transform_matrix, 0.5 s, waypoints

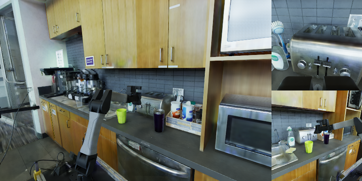R 599 132 174, 95 21 -23, 21 -98 0, 0. Camera -241 -544 495, 74 64 -19, 65 -76 -3
matrix: 0.221 0.211 0.952 0.599 0.047 -0.977 0.206 0.132 0.974 -0.001 -0.225 0.174; gripper: 0.000

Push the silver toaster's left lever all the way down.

matrix: 0.099 0.213 0.972 0.665 0.019 -0.977 0.212 0.145 0.995 -0.002 -0.101 0.182
